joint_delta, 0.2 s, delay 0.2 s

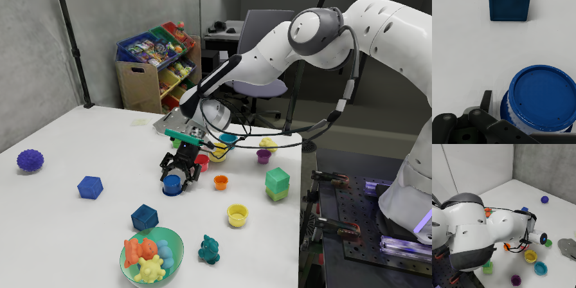R joints -42 76 28 -77 28 132 52, 670 -76 20, 22 75 -63, 96 -28 0, 88. Camera 349 561 659, 21 -81 -55, -97 -25 0

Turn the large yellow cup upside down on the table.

R481457498465501488504499
